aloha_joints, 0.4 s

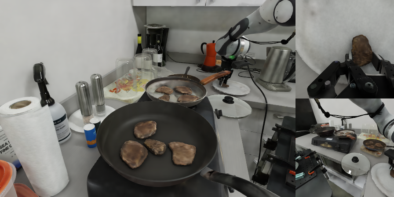R joints -32 59 -14 -75 15 132 -30, 543 -493 25, -2 0 -100, 33 94 0, 42. Camera 257 649 481, 56 -68 -48, -77 -64 1
[-0.563, 1.022, -0.238, -1.304, 0.257, 2.310, -0.524, 0.48]

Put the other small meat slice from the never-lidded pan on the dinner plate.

[-0.571, 1.041, -0.231, -1.274, 0.264, 2.309, -0.517, 0.63]
